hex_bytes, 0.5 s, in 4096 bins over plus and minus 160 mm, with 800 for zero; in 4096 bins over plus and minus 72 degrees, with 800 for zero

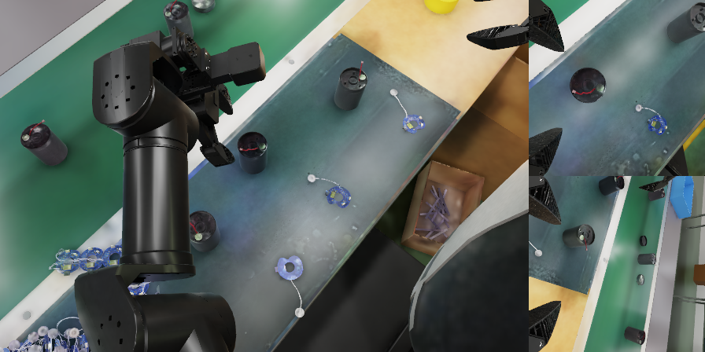R 367 568 555, -79 55 27, 33 1 94, 92. L -58 668 363, 35 94 3, 6 1 -100, 92. Camera 792, 0 92 39, 100 0 0

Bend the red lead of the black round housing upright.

80080080080080080000080580482B7F67BC82F41C
